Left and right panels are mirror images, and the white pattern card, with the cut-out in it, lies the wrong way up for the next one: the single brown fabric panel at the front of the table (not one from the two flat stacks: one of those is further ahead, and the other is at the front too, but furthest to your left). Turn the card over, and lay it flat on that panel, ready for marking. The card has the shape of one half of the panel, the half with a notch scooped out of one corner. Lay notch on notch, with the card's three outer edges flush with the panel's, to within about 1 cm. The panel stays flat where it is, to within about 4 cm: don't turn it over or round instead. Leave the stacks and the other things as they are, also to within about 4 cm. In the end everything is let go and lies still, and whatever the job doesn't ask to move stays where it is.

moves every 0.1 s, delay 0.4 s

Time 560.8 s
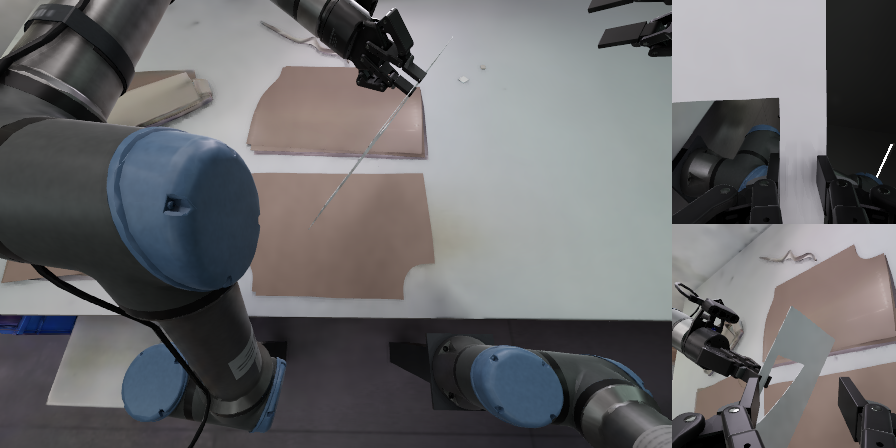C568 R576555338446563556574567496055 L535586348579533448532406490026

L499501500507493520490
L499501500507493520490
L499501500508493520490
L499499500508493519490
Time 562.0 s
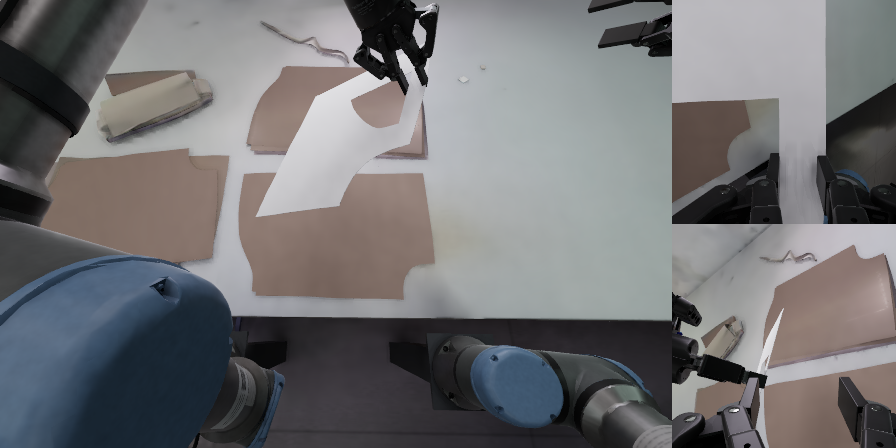C568 R576555338446563556574567496055 L534587348555579472578440485026

L517553500500499512490
L526580497500498517490
L531600494501497521490
L535612490503495523490
L535618484506494524490
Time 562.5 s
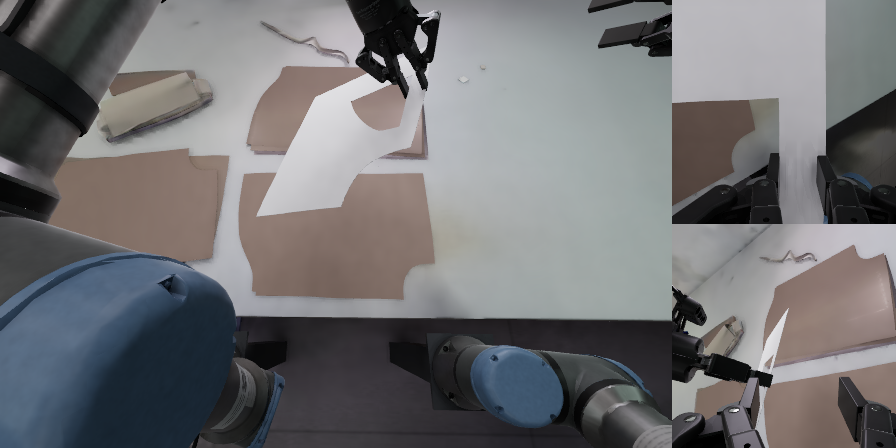C568 R576555338446563556574567496055 L537595348550582473582445485026

L534616478509493523490
L530608474511493521490
L525596473512492518490
L519580474512493514490
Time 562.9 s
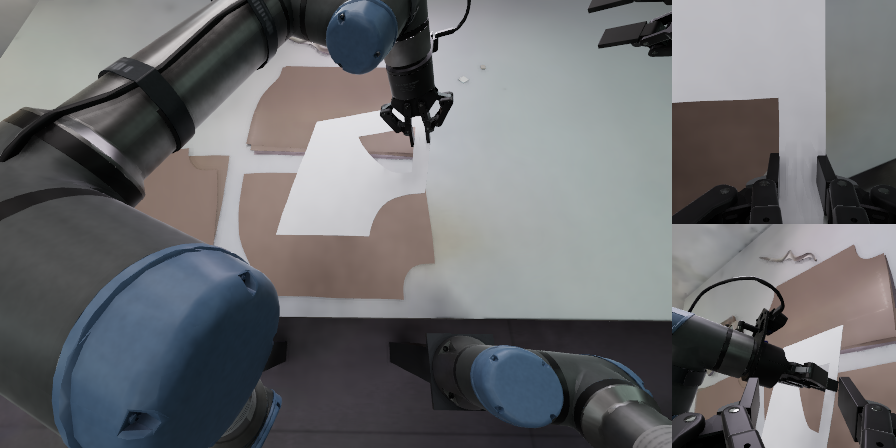C568 R576555338446563556574567496055 L549633345527594478595470489026

L513560477510494510490
L507537484507496506490
L502516492503498503490
L500505498
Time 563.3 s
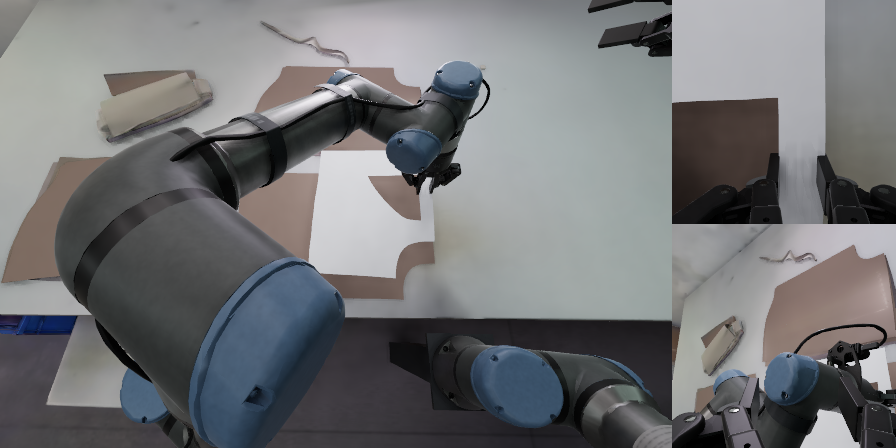C568 R576555338446563556574567496055 L558669336505600494600495496026

hold
hold
hold
hold
